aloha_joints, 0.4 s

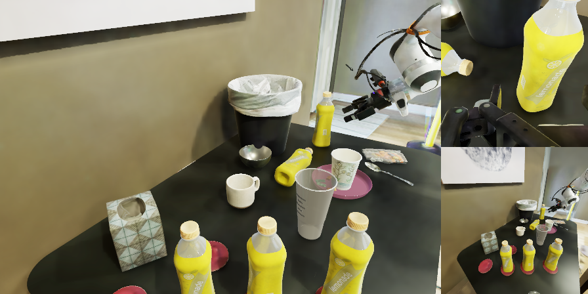R joints -49 56 -10 -81 80 114 48, 560 -507 142, 77 34 -54, 41 -91 2, 88. Camera 219 573 564, 61 -65 -46, -75 -66 -5
[-0.854, 0.969, -0.178, -1.414, 1.394, 1.998, 0.841, 1.00]

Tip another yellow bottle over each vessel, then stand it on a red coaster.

[-0.885, 1.048, -0.188, -1.284, 1.363, 1.937, 0.899, 1.00]
